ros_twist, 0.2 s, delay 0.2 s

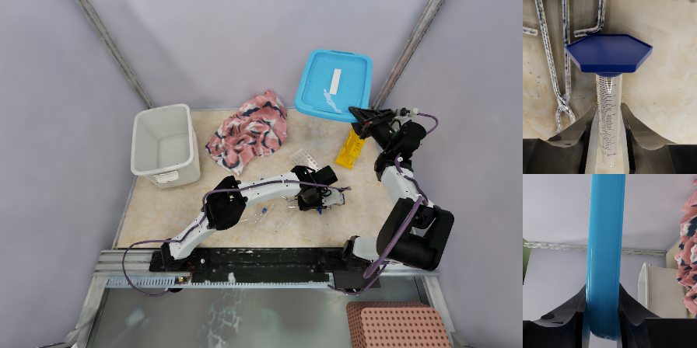R 409 -300 331, 91 41 8, 8 2 -100, 17. L 202 -176 28, -1 -34 -94, -100 5 -1, 19. Camera -108 -23 859, 48 3 -87, 0 -100 -3

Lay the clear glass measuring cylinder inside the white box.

right_twist: {linear: {x: 0.000, y: 0.000, z: 0.000}, angular: {x: 0.00, y: 0.00, z: 0.00}}
right_gripper: {position: 0.000}
left_twist: {linear: {x: -0.003, y: 0.002, z: 0.040}, angular: {x: 0.00, y: 0.00, z: 0.00}}
left_gripper: {position: 0.000}
